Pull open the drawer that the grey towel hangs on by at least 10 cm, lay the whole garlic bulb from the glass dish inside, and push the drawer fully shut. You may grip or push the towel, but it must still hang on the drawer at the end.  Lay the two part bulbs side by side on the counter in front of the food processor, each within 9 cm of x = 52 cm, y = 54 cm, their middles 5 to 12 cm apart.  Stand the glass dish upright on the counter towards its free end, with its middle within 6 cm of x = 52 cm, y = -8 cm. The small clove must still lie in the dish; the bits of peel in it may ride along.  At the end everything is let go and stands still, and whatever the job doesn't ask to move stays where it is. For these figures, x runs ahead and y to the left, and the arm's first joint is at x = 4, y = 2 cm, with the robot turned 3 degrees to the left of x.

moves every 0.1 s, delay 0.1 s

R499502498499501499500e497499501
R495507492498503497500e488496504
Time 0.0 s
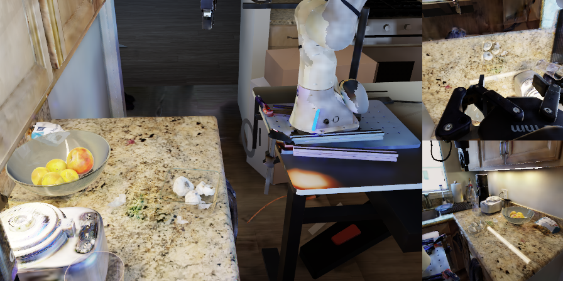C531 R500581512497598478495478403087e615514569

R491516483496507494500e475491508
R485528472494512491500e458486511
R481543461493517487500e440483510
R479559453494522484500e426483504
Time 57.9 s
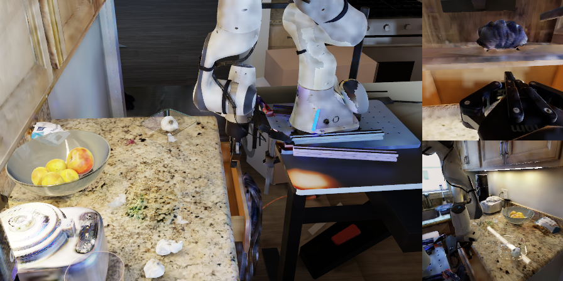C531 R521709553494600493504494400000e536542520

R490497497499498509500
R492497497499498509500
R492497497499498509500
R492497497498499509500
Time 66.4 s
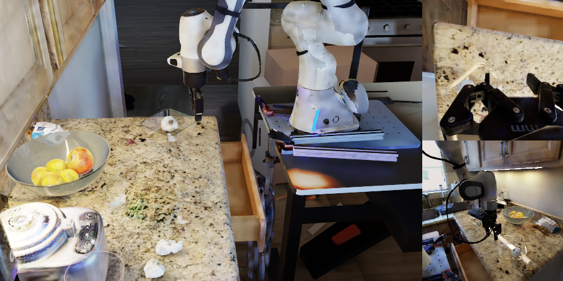C531 R489671573501600509520508402070e554514552

R455492523511492505500
R461492521509493504500
R464492520509493504500
R468493518508493504500
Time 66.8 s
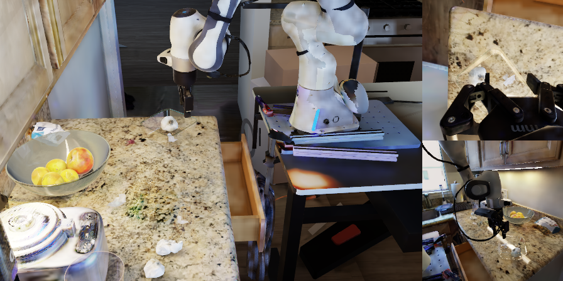C531 R479669579498598517524517404070e550517546

R470493516507493504500
R473493514505494503500
R476493512504495503500
R478493511504495503500
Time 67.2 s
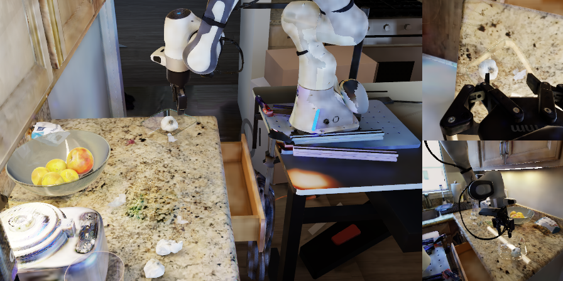C531 R473669583495597523527524407070e547520542

R480494509503495503500
R481494507503495502500
R482494507503495502500
R482494506502496502500
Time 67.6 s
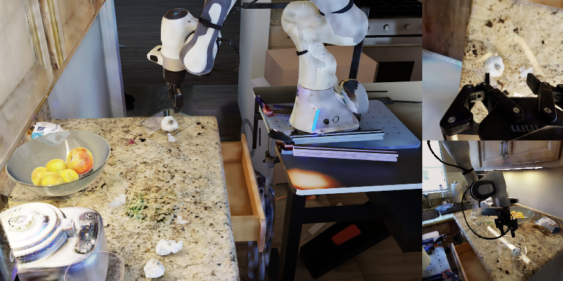C531 R470668586493596527529527408070e546521540

R484494504502496502500
R487495503501497502500
R489495501500497502500
R490495500500497502500
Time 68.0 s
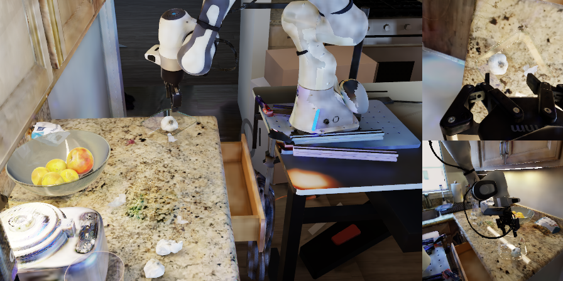C531 R468668587493596528530529409070e545522539

R490495500500497502500
R490495499500497502500
R492496499
R495497500
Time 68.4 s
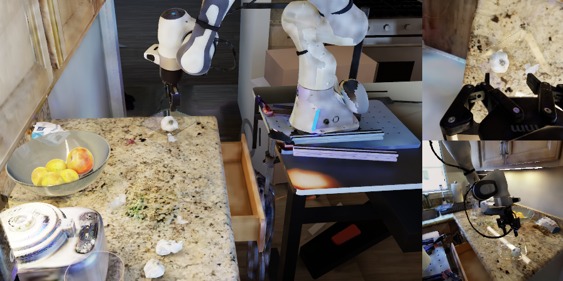C531 R467667587492596528531529410070e545522539

R498498500
hold
hold
hold
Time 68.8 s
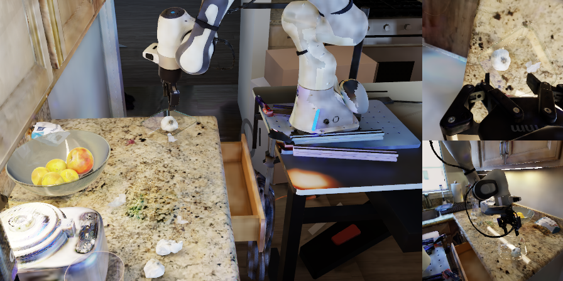C531 R466667587491595528532530410070e544523540

R501514504
R501528508
R500541513
R499547516
R497542513
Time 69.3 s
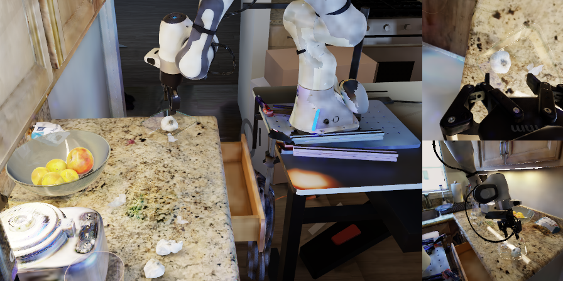C531 R466673589490596527532529410070e539525541

R496539510
R495534507
R496531505e474521507
R497527505e478518508
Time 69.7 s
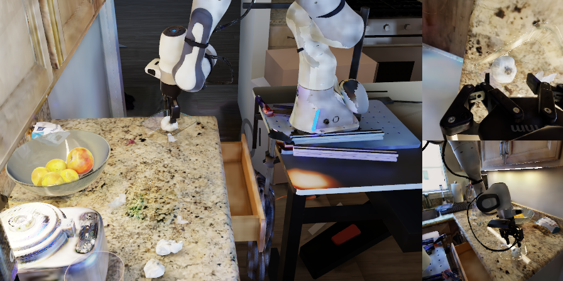C531 R465683592490596528532529410070e530531543

R498523505
R499517503
R500514501
R500514500
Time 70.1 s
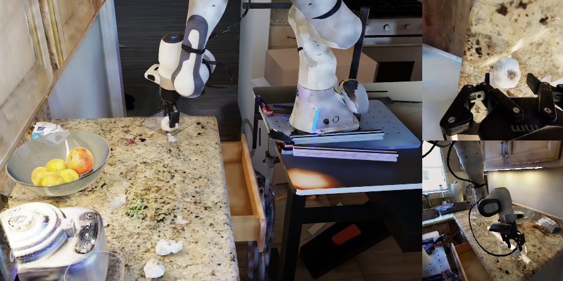C531 R464688594490596528532529410070e526535546

R501515500
R501516501
R501517502
R502514502
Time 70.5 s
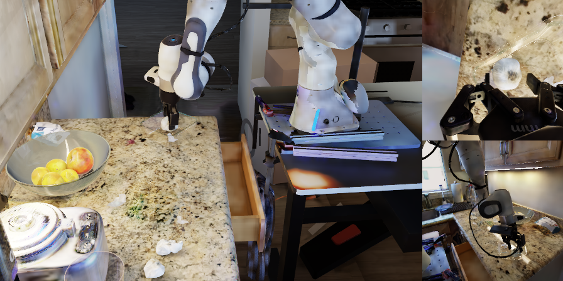C531 R464690595490596527532529410070e524537546

R502512501
R502509500
R502508499
R503507498500501499460
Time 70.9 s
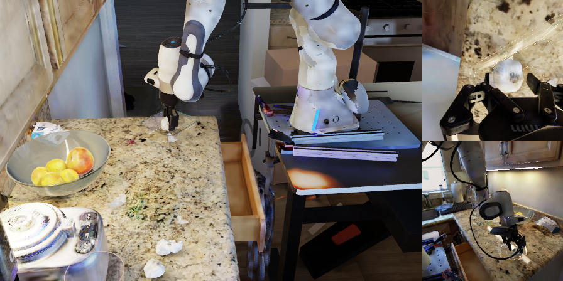C531 R463691595490596528532530410070e523538547

R503507498500501499460
R503506499500501499460
R502505499500501500460
R502504500500501500460
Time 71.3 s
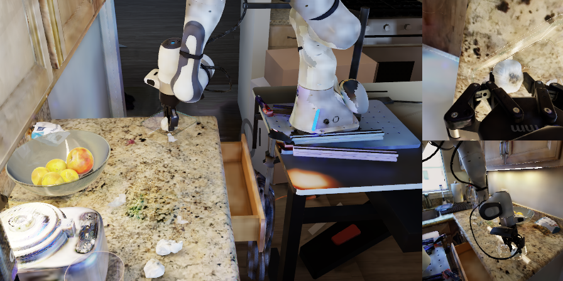C531 R464692595490596528532529410055e523538547

R502504500500501500460
R502504500500501500460
R502504500
R502504500
R503504499
R503504499
R503504499
R503504499
R503504499
R503504499
R503504499
R503504499
R503504499
R503504499
R503504499
R503504499
R503504499
R503504499
R503504499
R505488495
R506472490
R508456486
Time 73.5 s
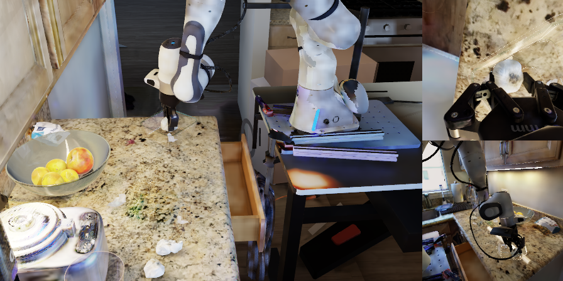C531 R463692595489595528532530410055e523538546

R512443481
R518438475497501498490
R524439472495502497490
R537456468490505496490
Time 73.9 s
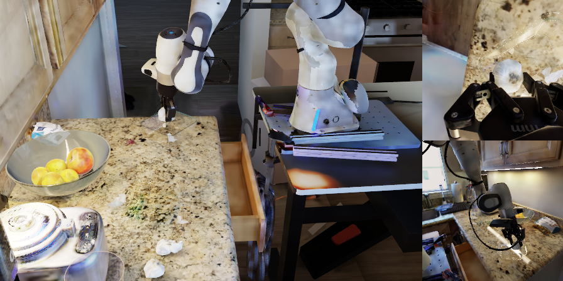C531 R462679593488594531532533411055e531532541

R548473464487507495490
R550486466486508494490
R553492467485508494490
R552495465484508494490
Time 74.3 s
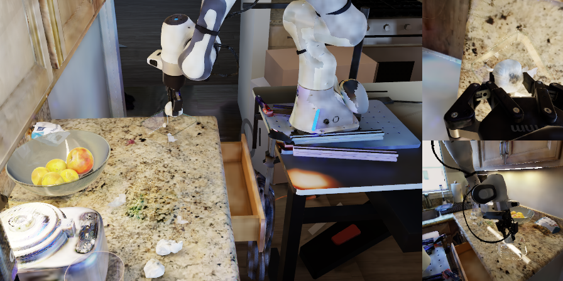C531 R470672585493597525529526408055e542523541

R553496463483509494490
R553496460482510494490
R553497457482510494490
R552497455481510495490
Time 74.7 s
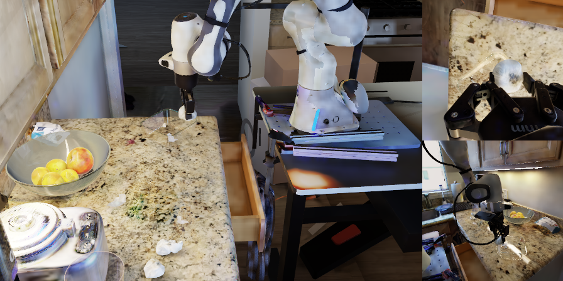C531 R484673578500599514522514403055e548518548

R552499455482510495490
R553500456482509495490
R549500461483508496490
R549503465484506497490
